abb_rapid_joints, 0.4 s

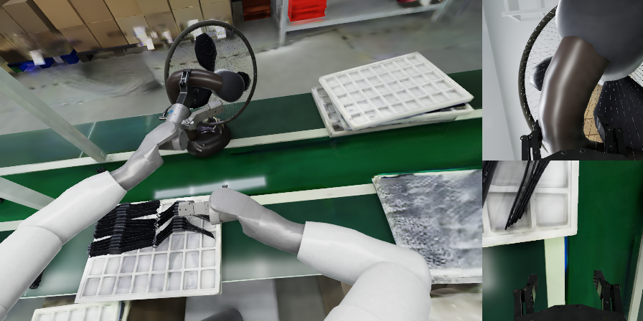R joints 36 44 -69 -116 -25 58 48, 390 -102 94, 44 16 -88, 89 3 45, 72. L joints -62 3 72 -51 27 35 7, 743 -35 339, 98 -19 1, 1 1 -100, 71. Camera 121 -220 761, 54 7 -84, -6 -99 -13
T_ROB_R: MoveAbsJ [36.4,44.4,-68.8,-115.6,-24.7,57.8,47.9], vmax, fine, tool0;
T_ROB_R: g_MoveTo 72.4;
T_ROB_L: MoveAbsJ [-62.4,3.4,72.3,-50.9,26.8,34.9,6.9], vmax, fine, tool0;
T_ROB_L: g_MoveTo 71.1;

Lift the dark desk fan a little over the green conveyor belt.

T_ROB_L: MoveAbsJ [-62.2,4.7,72.5,-53.7,26.7,36.4,6.1], vmax, fine, tool0;
T_ROB_L: g_MoveTo 72.4;
